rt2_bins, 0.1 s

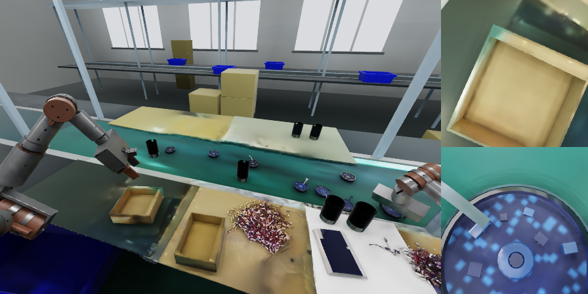R 646 -721 5, 33 -52 -79, -83 -56 3, 71. L 669 318 202, 15 -39 -91, -93 -36 0, 72. Base. Camera 146 0 618, 85 0 -52, 0 -100 0

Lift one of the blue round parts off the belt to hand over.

0 128 128 128 128 128 128 21 128 128 128 128 128 128 0 128 128 128
